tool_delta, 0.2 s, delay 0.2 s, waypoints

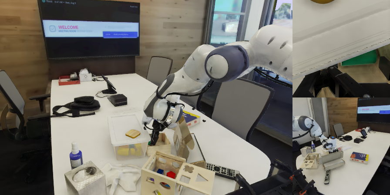R 38 613 915, -31 95 8, 11 -5 99, 71. Camera 643, 1 34 94, 100 -2 0

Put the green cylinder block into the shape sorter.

R499499499500500500501
